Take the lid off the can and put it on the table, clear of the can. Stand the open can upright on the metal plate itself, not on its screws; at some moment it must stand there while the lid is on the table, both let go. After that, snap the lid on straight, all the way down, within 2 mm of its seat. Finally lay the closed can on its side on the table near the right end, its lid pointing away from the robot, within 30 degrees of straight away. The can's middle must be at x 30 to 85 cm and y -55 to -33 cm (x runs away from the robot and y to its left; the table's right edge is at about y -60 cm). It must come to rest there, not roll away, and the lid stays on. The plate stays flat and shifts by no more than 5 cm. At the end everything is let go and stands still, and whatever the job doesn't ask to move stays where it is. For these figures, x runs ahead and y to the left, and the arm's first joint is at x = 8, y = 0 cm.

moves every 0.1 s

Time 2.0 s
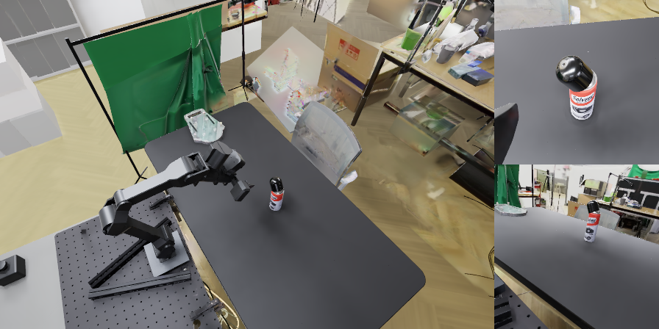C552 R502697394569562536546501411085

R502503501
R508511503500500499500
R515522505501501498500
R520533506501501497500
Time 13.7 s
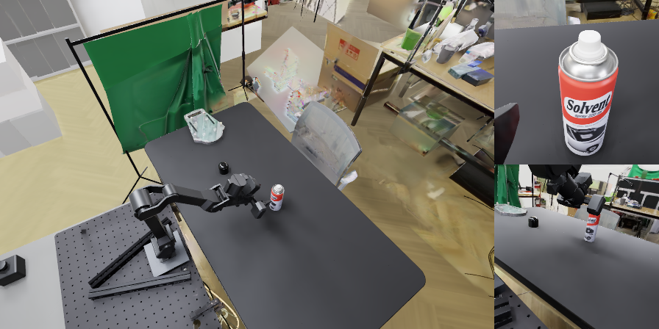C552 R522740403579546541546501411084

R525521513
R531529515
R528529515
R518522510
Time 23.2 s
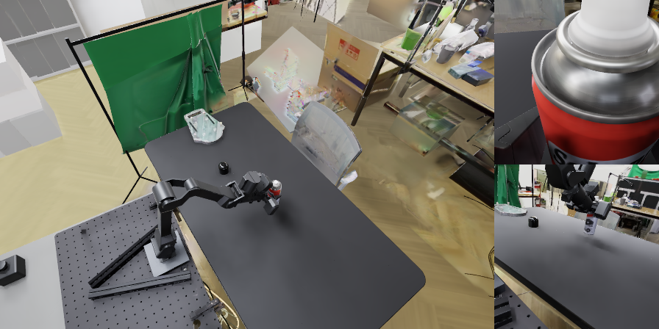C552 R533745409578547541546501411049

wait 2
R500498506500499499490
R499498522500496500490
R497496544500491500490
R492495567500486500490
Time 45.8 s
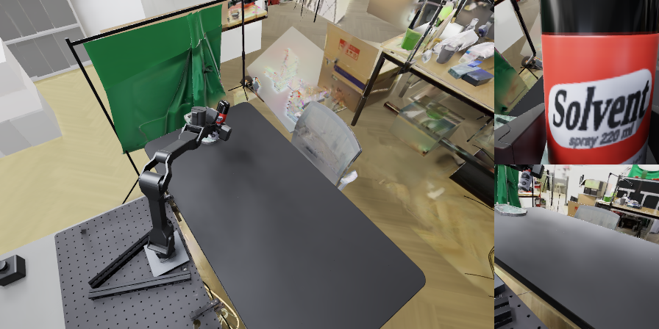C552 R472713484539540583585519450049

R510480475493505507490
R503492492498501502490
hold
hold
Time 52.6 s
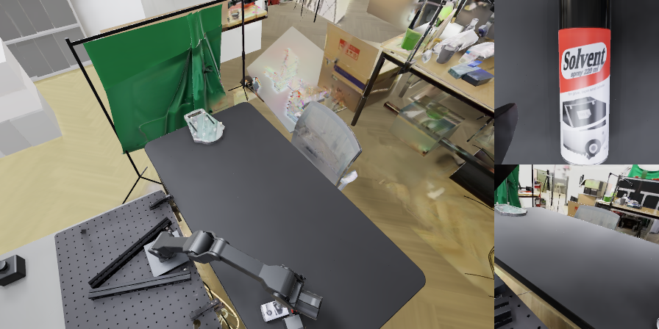C552 R534749304517598507527502404086

hold
hold
hold
hold
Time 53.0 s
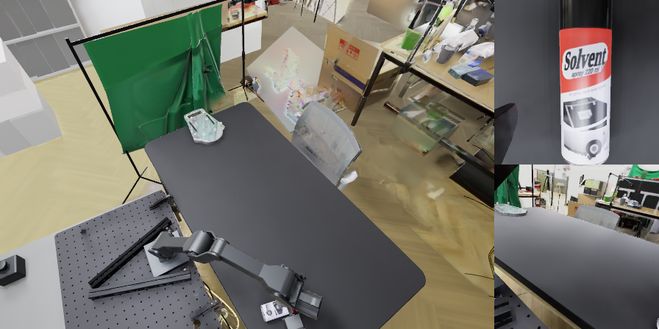C552 R534749304517598507527502404086

hold
hold
hold
hold
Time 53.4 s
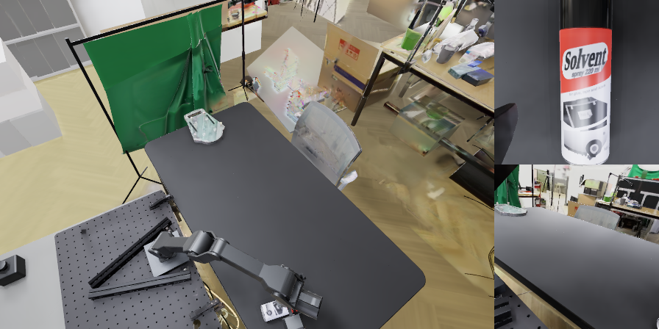C552 R534749304517598507527502404086

hold
hold
hold
hold
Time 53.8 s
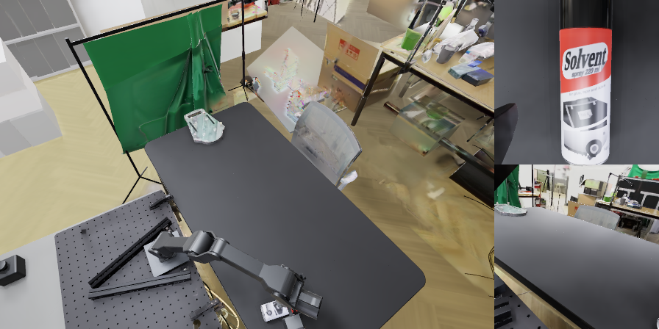C552 R534749304517598507527502404086

done
